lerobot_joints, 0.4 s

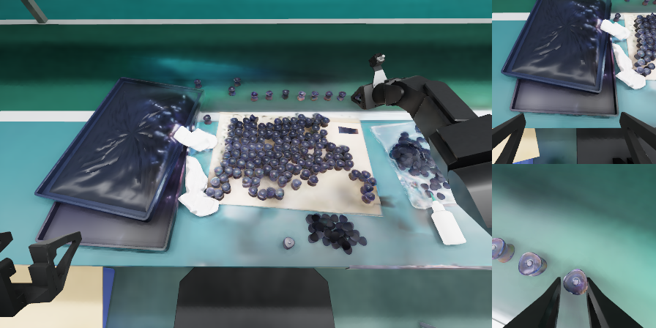R joints -44 25 24 -36 -28 27 32, 753 -332 15, 64 23 -73, 34 -94 1, 27. L joints -30 -2 55 146 51 -25 -85, 277 323 200, 71 0 -70, 0 -100 0, 99. Torso joints 78. Base. Camera 218 25 522, 49 1 -87, 0 -100 -1
{"right_j1.pos": -44.0, "right_j2.pos": 25.3, "right_j3.pos": 23.5, "right_j4.pos": -36.2, "right_j5.pos": -27.7, "right_j6.pos": 27.1, "right_j7.pos": 32.2, "right_grip.pos": 27, "left_j1.pos": -29.9, "left_j2.pos": -1.9, "left_j3.pos": 55.3, "left_j4.pos": 146.4, "left_j5.pos": 50.9, "left_j6.pos": -25.2, "left_j7.pos": -84.5, "left_grip.pos": 99, "t1.pos": 77.9, "forward.pos": 0.0, "left.pos": 0.0, "turn_left.pos": 0.0}

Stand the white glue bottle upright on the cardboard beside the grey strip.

{"right_j1.pos": -38.1, "right_j2.pos": 29.4, "right_j3.pos": 18.4, "right_j4.pos": -56.3, "right_j5.pos": -34.9, "right_j6.pos": 21.5, "right_j7.pos": 51.1, "right_grip.pos": 40, "left_j1.pos": -29.9, "left_j2.pos": -1.9, "left_j3.pos": 55.3, "left_j4.pos": 146.4, "left_j5.pos": 50.9, "left_j6.pos": -25.2, "left_j7.pos": -84.5, "left_grip.pos": 99, "t1.pos": 77.9, "forward.pos": 0.0, "left.pos": 0.0, "turn_left.pos": 0.1}
